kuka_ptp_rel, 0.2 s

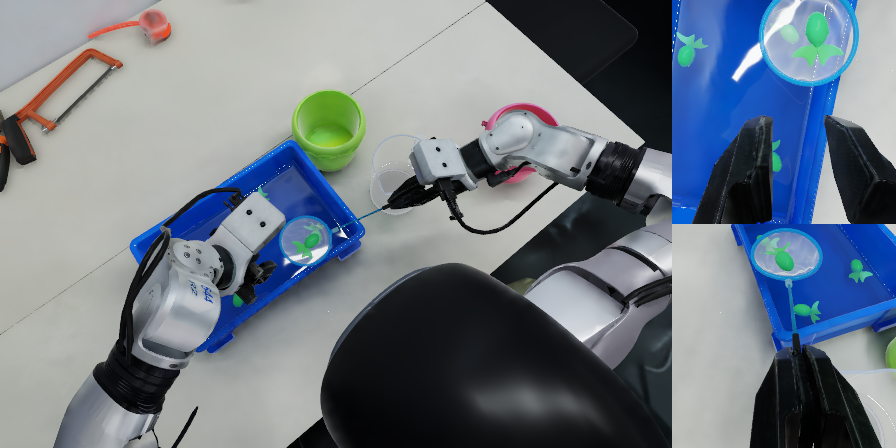R joints 19 -78 -11 -21 49 5 51, 208 -169 153, 33 76 -57, 92 -40 1, 4. L joints -83 47 -53 -17 -42 73 -47, 266 17 157, 4 -46 -89, -100 -9 0, 31. Camera 96 39 726, 24 -21 -95, -66 -75 0

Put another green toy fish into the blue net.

R: GRIP(0.0)
L: PTP_REL {A1 -0.53, A2 0.68, A3 -5.16, A4 4.48, A5 2.72, A6 -2.36, A7 -3.55}
L: GRIP(30.8)
